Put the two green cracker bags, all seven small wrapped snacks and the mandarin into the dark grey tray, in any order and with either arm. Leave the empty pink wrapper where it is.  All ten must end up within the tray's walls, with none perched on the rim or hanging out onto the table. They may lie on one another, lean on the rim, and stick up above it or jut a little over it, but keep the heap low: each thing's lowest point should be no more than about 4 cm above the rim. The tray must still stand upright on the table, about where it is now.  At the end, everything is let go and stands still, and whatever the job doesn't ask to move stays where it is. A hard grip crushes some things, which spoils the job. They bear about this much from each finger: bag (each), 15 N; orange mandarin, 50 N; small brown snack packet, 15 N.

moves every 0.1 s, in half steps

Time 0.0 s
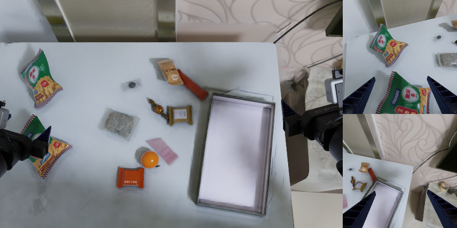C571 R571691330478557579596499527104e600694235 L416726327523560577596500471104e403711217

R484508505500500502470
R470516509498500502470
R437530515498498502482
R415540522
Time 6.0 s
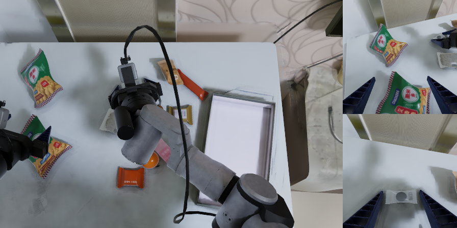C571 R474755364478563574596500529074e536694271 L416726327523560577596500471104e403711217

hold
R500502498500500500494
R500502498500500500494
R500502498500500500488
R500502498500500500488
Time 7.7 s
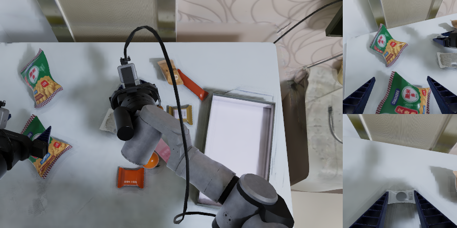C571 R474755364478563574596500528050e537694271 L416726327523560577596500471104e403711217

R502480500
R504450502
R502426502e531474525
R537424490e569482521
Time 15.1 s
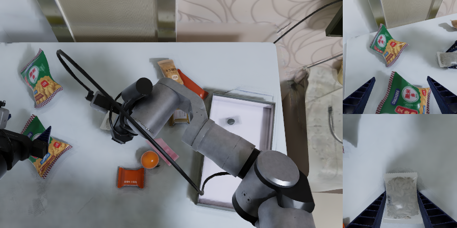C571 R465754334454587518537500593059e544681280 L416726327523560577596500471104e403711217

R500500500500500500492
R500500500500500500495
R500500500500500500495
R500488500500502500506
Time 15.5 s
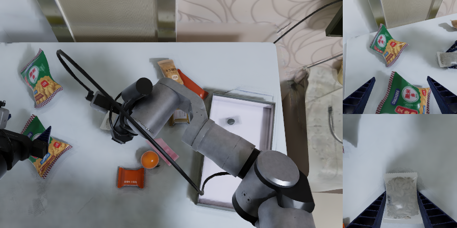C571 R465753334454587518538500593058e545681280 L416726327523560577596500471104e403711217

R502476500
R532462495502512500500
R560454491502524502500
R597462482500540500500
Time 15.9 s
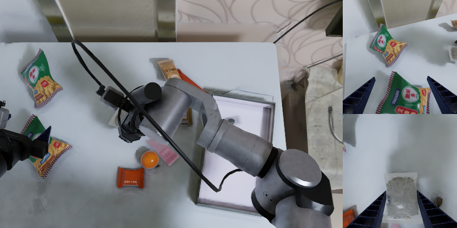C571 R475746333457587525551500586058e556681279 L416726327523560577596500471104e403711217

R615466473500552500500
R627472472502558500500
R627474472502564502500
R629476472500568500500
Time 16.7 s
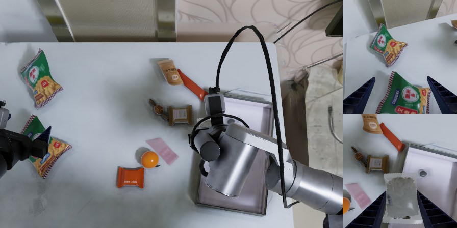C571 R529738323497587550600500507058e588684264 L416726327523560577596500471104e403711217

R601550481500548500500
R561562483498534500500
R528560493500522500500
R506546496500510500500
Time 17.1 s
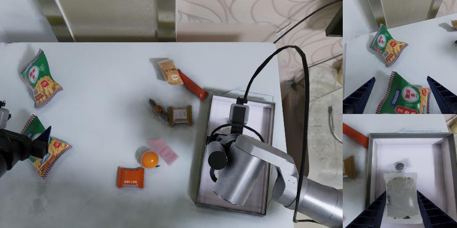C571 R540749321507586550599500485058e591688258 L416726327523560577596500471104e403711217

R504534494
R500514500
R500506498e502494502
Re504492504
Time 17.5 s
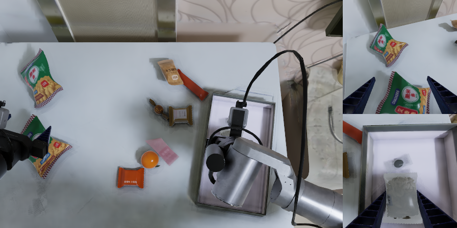C571 R540752320508587549599500484058e590689257 L416726327523560577596500471104e403711217

hold
hold
hold
R500482494498496500514
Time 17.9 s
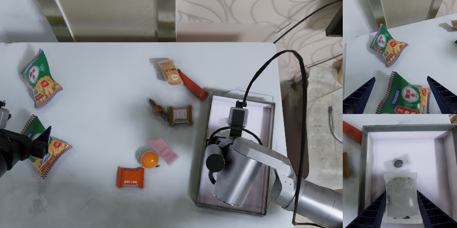C571 R540752320508587549599500484061e591688258 L416726327523560577596500471104e403711217

R499464488498494500512
R471436479494472502507
R444422463488450501500
R419434466488438499500
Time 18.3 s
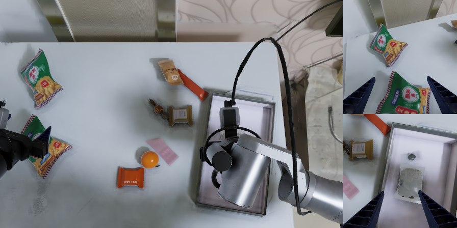C571 R533740313496590543599500510070e592682262 L416726327523560577596500471104e403711217

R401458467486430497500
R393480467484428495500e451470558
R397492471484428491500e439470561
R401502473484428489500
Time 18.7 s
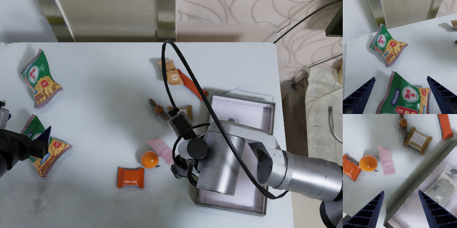C571 R511736306481595524579500561070e581677273 L416726327523560577596500471104e403711217

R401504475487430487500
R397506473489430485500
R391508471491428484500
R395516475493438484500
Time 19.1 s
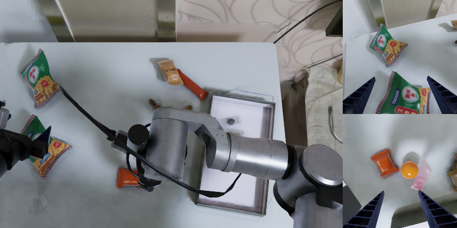C571 R489738300483598507537500593070e560674282 L416726327523560577596500471104e403711217

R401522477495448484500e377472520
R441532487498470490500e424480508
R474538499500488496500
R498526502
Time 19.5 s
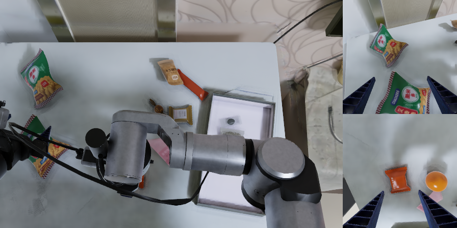C571 R477744298488599502518500598070e545672284 L416726327523560577596500471104e403711217

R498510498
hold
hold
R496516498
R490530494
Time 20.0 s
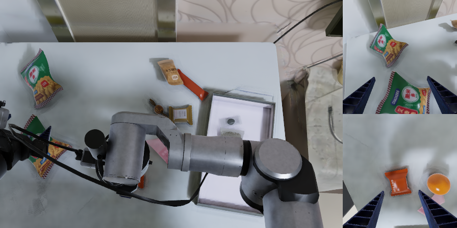C571 R477746298488599502518500598070e544673283 L416726327523560577596500471104e403711217

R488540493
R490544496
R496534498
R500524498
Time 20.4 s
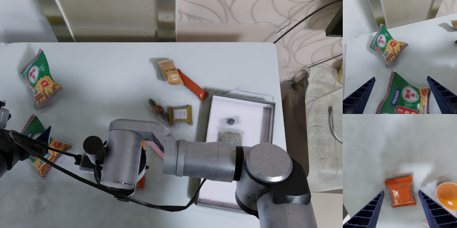C571 R475753297488599502518501598070e542676282 L416726327523560577596500471104e403711217

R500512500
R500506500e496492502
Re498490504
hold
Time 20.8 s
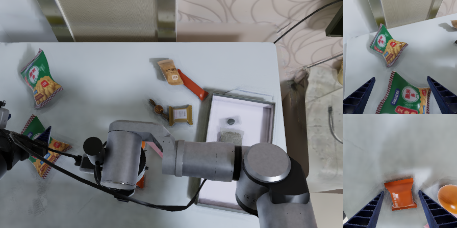C571 R475754297488599502518501598070e541676282 L416726327523560577596500471104e403711217

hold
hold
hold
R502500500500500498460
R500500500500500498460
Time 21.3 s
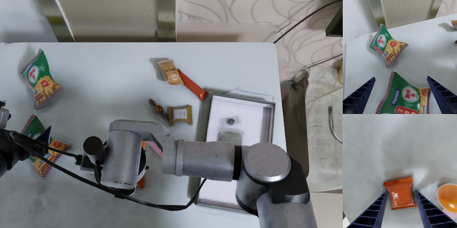C571 R475754297488599502518500598051e541675282 L416726327523560577596500471104e403711217

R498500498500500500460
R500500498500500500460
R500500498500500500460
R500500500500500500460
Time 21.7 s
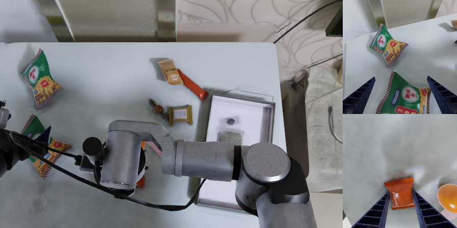C571 R475754297488599502518500598046e541675282 L416726327523560577596500471104e403711217

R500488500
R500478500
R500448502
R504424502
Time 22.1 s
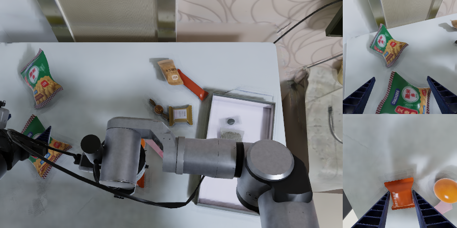C571 R476748296489599501518501598046e544672283 L416726327523560577596500471104e403711217

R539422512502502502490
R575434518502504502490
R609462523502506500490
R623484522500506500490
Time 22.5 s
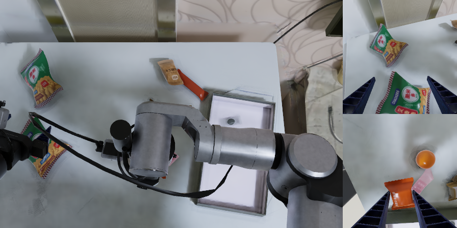C571 R493737301488599503522500598046e559667284 L416726327523560577596500471104e403711217

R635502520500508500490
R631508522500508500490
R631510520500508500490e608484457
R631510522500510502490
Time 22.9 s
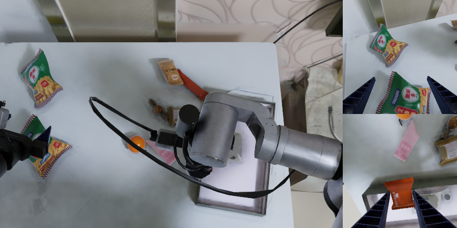C571 R518738305489599503526500597046e580665278 L416726327523560577596500471104e403711217

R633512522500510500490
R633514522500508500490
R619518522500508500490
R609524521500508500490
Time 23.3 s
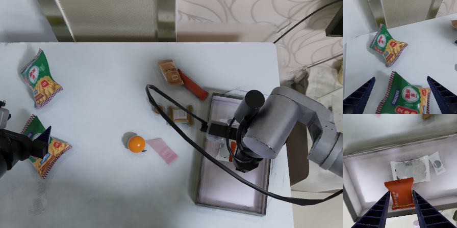C571 R547742310489599504531500595046e598661266 L416726327523560577596500471104e403711217

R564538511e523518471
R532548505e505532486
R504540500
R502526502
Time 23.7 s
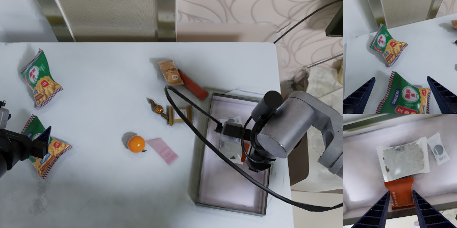C571 R554749311489599504533500594046e600665262 L416726327523560577596500471104e403711217

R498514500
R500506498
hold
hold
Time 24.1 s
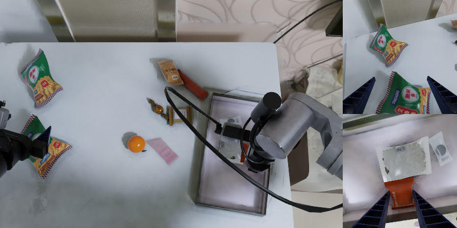C571 R554751311489599504533500594046e600665262 L416726327523560577596500471104e403711217

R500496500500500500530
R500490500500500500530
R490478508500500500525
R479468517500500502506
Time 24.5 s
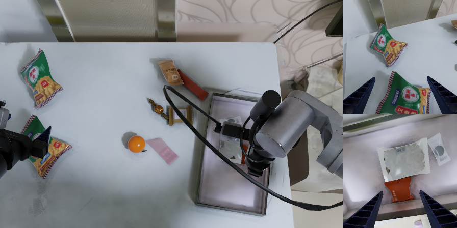C571 R553748311489599503533500594075e598665264 L416726327523560577596500471104e403711217

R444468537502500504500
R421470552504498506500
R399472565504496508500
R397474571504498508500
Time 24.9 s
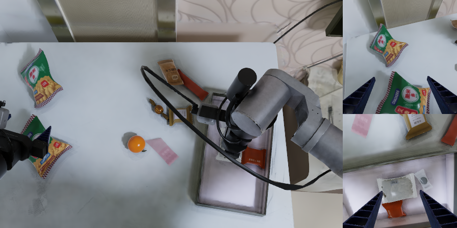C571 R535743322484599505531500595075e587666273 L416726327523560577596500471104e403711217

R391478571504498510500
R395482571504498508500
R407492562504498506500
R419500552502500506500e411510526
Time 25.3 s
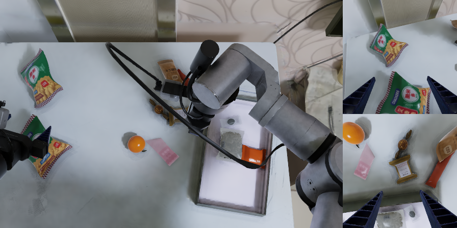C571 R514740335478597507529500596075e569667282 L416726327523560577596500471104e403711217

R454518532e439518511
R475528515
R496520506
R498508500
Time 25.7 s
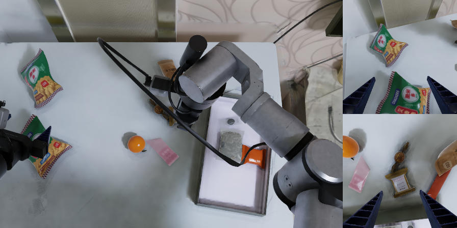C571 R509744338477597507530501595075e561670283 L416726327523560577596500471104e403711217

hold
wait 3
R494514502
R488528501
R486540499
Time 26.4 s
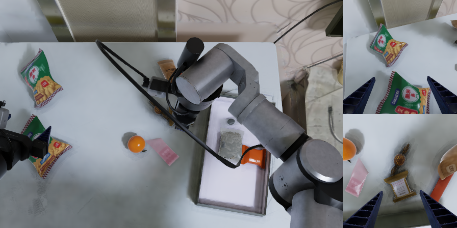C571 R508748339477597507530500596075e559671283 L416726327523560577596500471104e403711217

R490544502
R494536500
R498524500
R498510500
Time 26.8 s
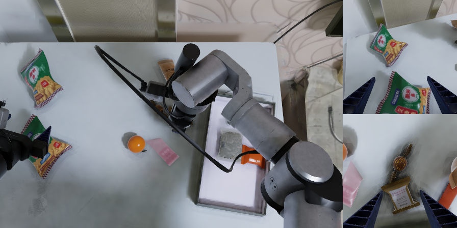C571 R506754339477597507530500596075e556674283 L416726327523560577596500471104e403711217

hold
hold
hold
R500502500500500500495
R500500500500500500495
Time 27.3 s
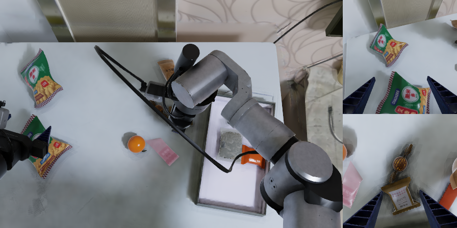C571 R506754339477597507530500596073e556674283 L416726327523560577596500471104e403711217

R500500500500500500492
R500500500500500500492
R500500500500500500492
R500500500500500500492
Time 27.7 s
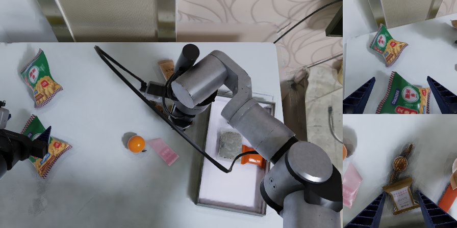C571 R506754339477597507530500596061e556674283 L416726327523560577596500471104e403711217

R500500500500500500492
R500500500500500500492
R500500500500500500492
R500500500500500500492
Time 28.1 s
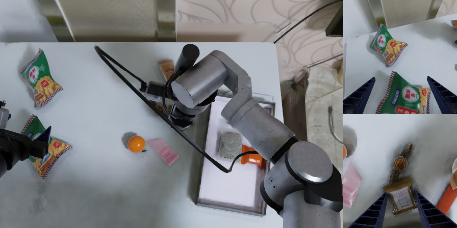C571 R506754339477597507530500596053e556674283 L416726327523560577596500471104e403711217

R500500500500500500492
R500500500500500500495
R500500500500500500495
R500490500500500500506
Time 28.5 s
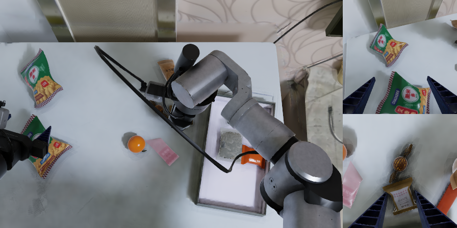C571 R506754339477597507530501596053e556673283 L416726327523560577596500471104e403711217

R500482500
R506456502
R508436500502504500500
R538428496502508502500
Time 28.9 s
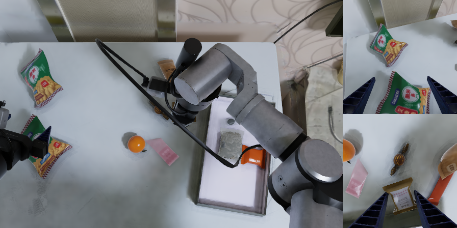C571 R509745338478597507532500595053e561670283 L416726327523560577596500471104e403711217

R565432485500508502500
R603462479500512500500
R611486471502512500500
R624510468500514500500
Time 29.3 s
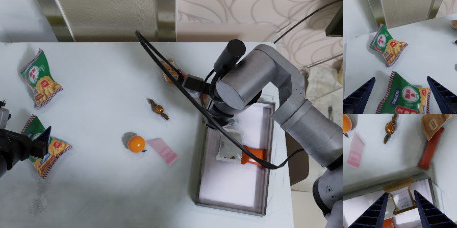C571 R530739334479597510540500591053e580668277 L416726327523560577596500471104e403711217

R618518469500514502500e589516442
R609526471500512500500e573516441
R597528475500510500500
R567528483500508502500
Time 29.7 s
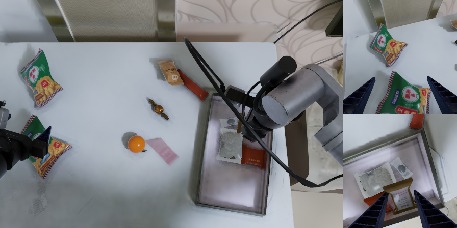C571 R552744329479597511548500588053e594670266 L416726327523560577596500471104e403711217

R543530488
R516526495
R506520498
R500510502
